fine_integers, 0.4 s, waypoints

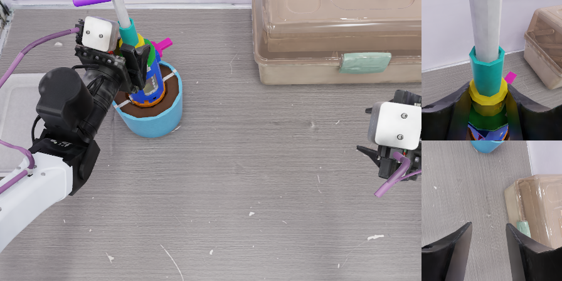R 260 -171 332, 44 75 -49, 85 -17 49, 45. L 473 178 233, 95 -32 1, -32 -95 0, 42. Camera 0 8 856, 42 4 -90, 2 -100 -4
26021,-17080,33223,-17261,-18611,-14401,4518,47297,17772,23328,20409,-3344,20517,4189

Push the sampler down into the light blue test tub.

26008,-17063,33248,-17233,-18629,-14412,4606,47160,17735,20186,20779,-3385,20143,2824
